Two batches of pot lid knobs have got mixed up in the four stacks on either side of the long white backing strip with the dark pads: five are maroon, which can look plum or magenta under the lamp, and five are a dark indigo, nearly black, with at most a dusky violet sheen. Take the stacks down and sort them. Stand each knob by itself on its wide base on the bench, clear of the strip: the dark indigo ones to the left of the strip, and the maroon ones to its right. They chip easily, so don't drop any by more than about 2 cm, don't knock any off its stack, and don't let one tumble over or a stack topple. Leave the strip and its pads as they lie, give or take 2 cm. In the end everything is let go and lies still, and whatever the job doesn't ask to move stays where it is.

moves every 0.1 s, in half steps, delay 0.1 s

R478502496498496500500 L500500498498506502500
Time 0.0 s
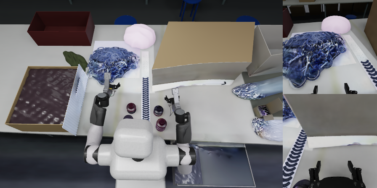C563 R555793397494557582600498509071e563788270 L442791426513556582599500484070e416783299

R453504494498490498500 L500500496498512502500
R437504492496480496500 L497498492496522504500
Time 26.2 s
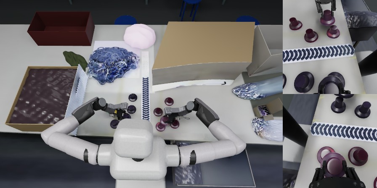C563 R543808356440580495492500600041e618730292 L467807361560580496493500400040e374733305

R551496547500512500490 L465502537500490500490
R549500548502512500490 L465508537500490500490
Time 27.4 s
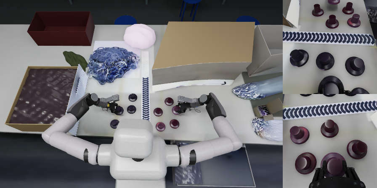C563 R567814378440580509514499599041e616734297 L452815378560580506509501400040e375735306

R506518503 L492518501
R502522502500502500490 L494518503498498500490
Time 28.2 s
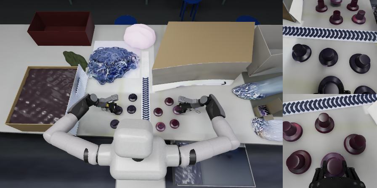C563 R569820380441580511518500598041e615736299 L450820380560580507512500401040e376737307

R500508498e500492504 L498510498
L499506494
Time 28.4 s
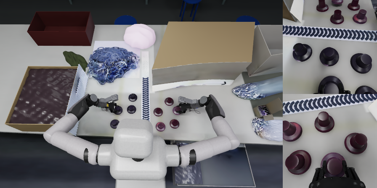C563 R569821380441580511519501598041e615736299 L450820381560580508512501401040e376737307

L499504494
L499504494
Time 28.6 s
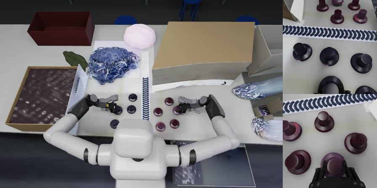C563 R569821380441580511519500598041e615736300 L450820381560580508512501401040e376737307

L500504496
L500504496
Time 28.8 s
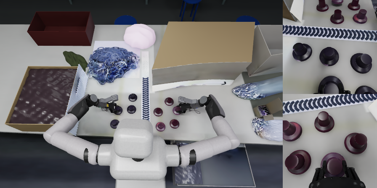C563 R569821380441580511518500598041e615736300 L450820380560580508512501401040e376737307

hold
hold
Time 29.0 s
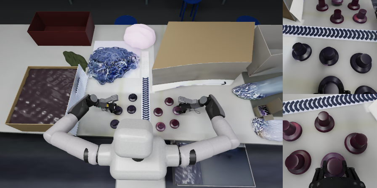C563 R569821380441580511518500598041e615736300 L450821380560580508512500401040e376737307

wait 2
R500510500 L500510500
R500520500 L500520500
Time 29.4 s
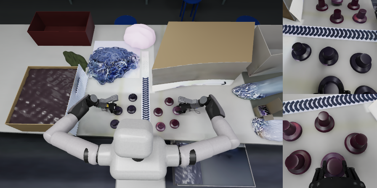C563 R570821380441580511519500598041e615736300 L450821380560580508512500401040e376737307

R498524498 L500522500
R498520498 L500518500
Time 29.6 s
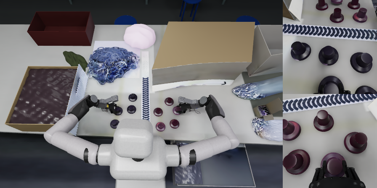C563 R570823380441580511519500598041e614737300 L450823380560580508512500401040e376738308

R498512498 L500510502
R498508498 L500506500
